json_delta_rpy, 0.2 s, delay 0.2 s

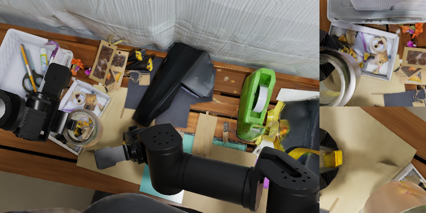R 214 139 24, 0 29 -96, 82 55 17, 28. L 212 310 127, 9 0 -100, 0 -100 0, 16. Camera 159 27 1021, 19 6 -98, 30 -95 0

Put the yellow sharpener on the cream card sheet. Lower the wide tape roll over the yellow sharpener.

{"right": {"position": {"x": 0.4, "y": -0.2, "z": 0.0}, "grip": 0.17}, "left": {"grip": 0.00}}
